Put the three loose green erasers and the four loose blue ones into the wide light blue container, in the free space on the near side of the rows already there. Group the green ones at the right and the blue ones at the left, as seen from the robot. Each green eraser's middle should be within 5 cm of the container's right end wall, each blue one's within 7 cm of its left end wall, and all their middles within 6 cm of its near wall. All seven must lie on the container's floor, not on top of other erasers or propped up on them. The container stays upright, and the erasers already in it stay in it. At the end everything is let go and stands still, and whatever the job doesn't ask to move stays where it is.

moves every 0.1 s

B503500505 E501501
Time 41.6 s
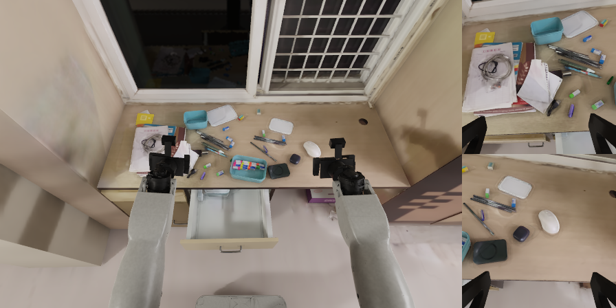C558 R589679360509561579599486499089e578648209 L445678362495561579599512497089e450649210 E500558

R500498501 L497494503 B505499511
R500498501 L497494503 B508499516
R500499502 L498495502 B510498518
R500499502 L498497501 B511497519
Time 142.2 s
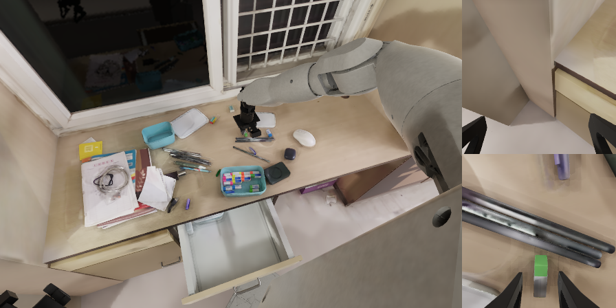C557 R517713414500600500408500462031e579588360 L369680245430560539556512582089e500651167 E443557

R499502500
R499502500
R500502500
hold
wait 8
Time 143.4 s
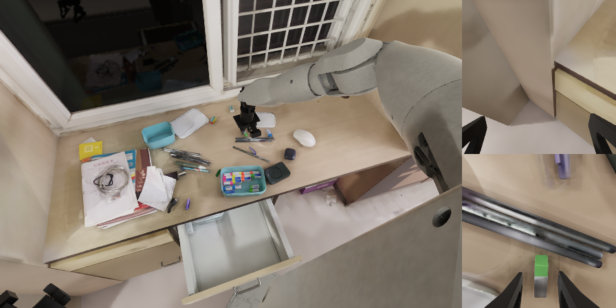C557 R517714415500600500408500462031e579588360 L369680245430560539556512582089e500651167 E443557

R499501501499500499476
R499501501499500499476
R498498500500500500489
R499495499
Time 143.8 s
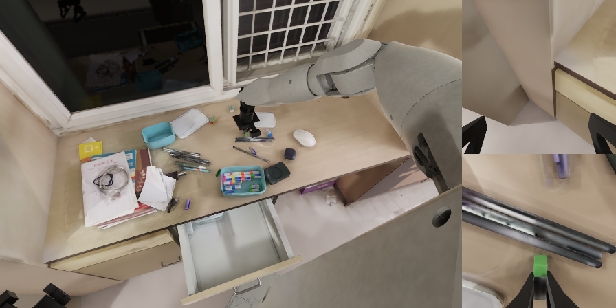C557 R517714415500600500408500462010e578589359 L369680245430560539556512582089e500651167 E443557

R500482499500501500500
R501470501500503500500
R502458500500507501500
R500451497501511501500
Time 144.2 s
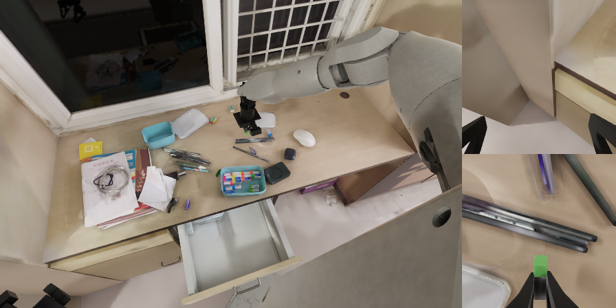C557 R517703411502600499405502467010e585582361 L369680245430560539556512582089e500651167 E443557

R501460488501515501500
R502473482500517501500
R504487479500518501500
R504497476500518500500
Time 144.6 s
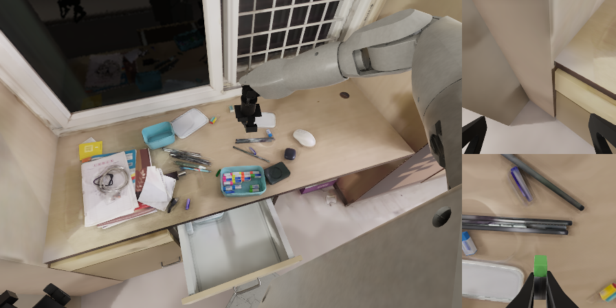C557 R516692406500600500401500490010e594575361 L369680245430560539556512582089e500651167 E443557

R506502474499518499500
R505502475499519500500
R504501475500519500500
R506500478500519500500
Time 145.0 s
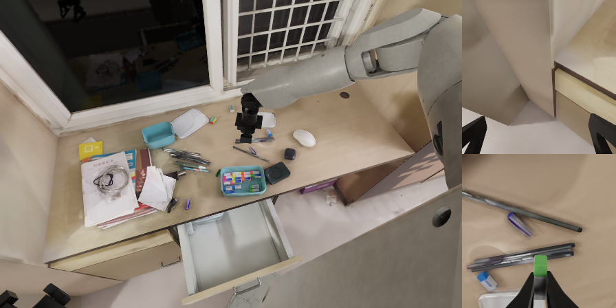C557 R518694393501600500402501520010e598574360 L369680245430560539556512582089e500651167 E443557

R505499478499519500500e513501496
R504500477499519500500e512502496
R507503473499520499500
R509505471499518499500
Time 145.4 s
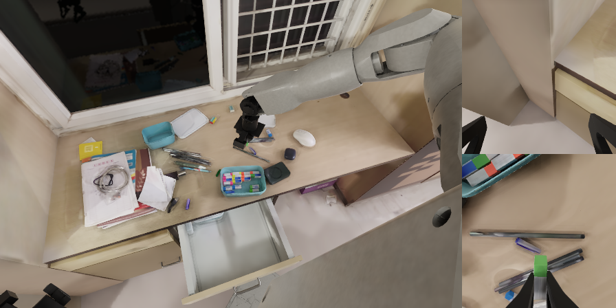C557 R518692384500600500412500547010e602574359 L369680245430560539556512582089e500651167 E443557

R508503473499518499500
R505500476500519500500
R505501477500519500500
R504501477500518500500
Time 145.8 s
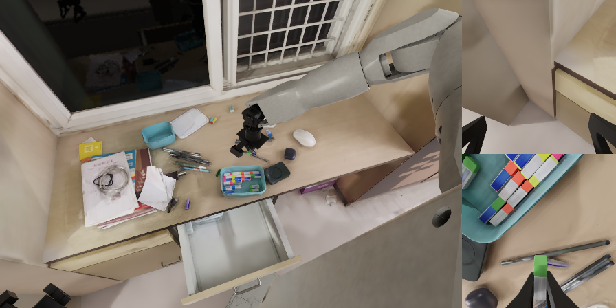C557 R520693374501600500428501569010e605573358 L369680245430560539556512582089e500651167 E443557

R503500477499518500500
R503500475499519500500
R504501476500519499500
R505501475499518499500
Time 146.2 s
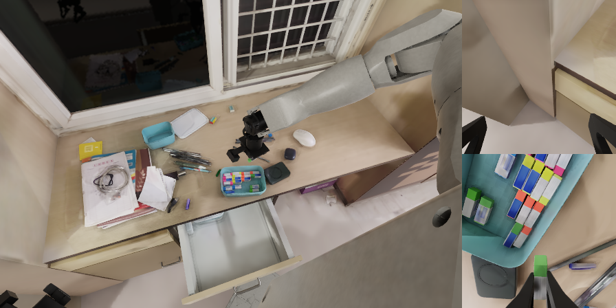C557 R521693366501600500447500585010e606573357 L369680245430560539556512582089e500651167 E443557

R505502474499518500500
R505501475500519500500
R506502475499518499500
R506503475499517499500
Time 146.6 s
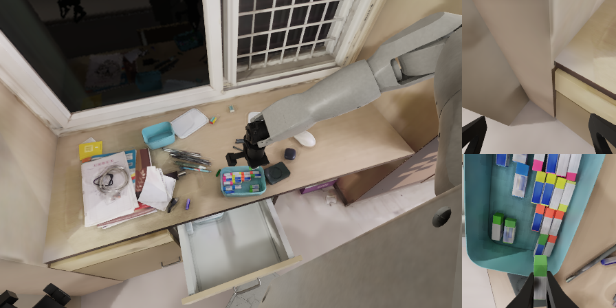C557 R522693355501600500476500597010e609574356 L369680245430560539556512582089e500651167 E443557

R504503485499511500500
R503507486499508500500
R502508488499509500500
R501507489499508500500
